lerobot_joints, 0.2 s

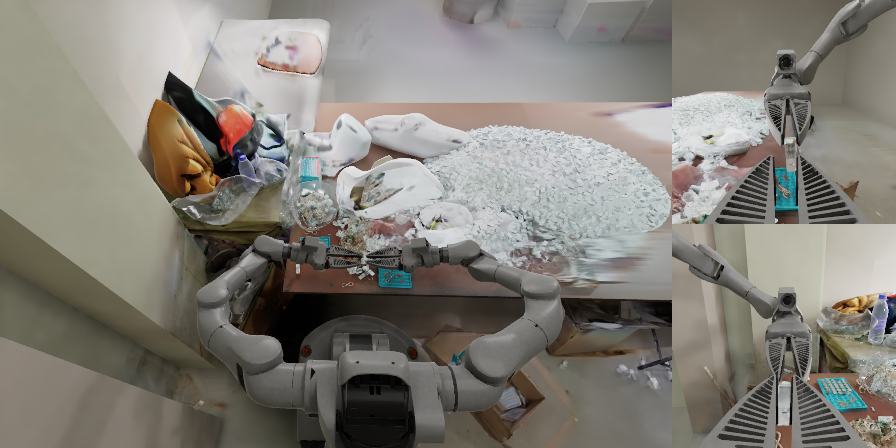R joints 8 -58 -123 -81 78 37 55, 478 -29 188, 3 98 -19, 100 -4 -1, 15. L joints 13 53 91 -69 -68 -30 -66, 486 20 170, -3 -98 -18, -100 4 -2, 24. Camera -131 50 1296, 57 3 -82, 2 -100 -3
{"right_j1.pos": 8.4, "right_j2.pos": -57.9, "right_j3.pos": -123.5, "right_j4.pos": -80.9, "right_j5.pos": 77.7, "right_j6.pos": 37.4, "right_j7.pos": 54.9, "right_grip.pos": 12, "left_j1.pos": 13.4, "left_j2.pos": 52.8, "left_j3.pos": 90.8, "left_j4.pos": -69.0, "left_j5.pos": -67.9, "left_j6.pos": -29.8, "left_j7.pos": -66.2, "left_grip.pos": 20}

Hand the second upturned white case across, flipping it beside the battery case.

{"right_j1.pos": 5.9, "right_j2.pos": -57.0, "right_j3.pos": -122.6, "right_j4.pos": -78.4, "right_j5.pos": 79.2, "right_j6.pos": 40.2, "right_j7.pos": 57.1, "right_grip.pos": 11, "left_j1.pos": 15.0, "left_j2.pos": 52.1, "left_j3.pos": 90.6, "left_j4.pos": -68.3, "left_j5.pos": -68.9, "left_j6.pos": -31.3, "left_j7.pos": -66.5, "left_grip.pos": 20}
